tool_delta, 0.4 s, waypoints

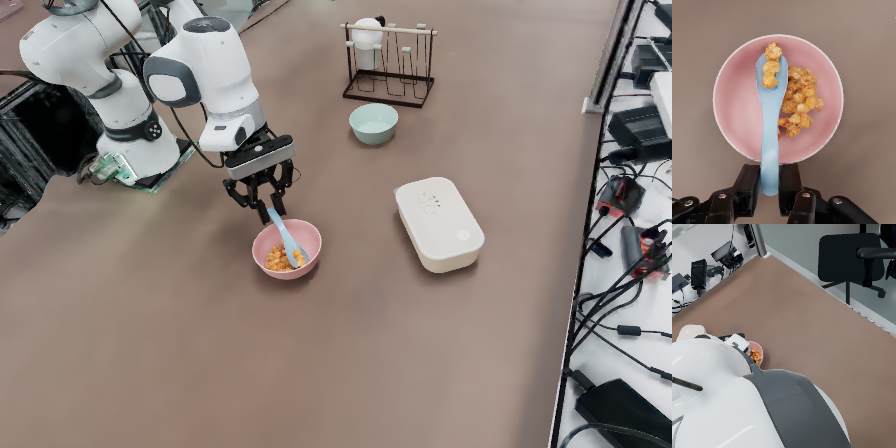R -207 665 631, 7 98 -18, -87 -2 -49, 16. Camera 742, -9 75 66, 99 12 0

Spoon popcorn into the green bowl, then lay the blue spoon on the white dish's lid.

R483471446494514530484
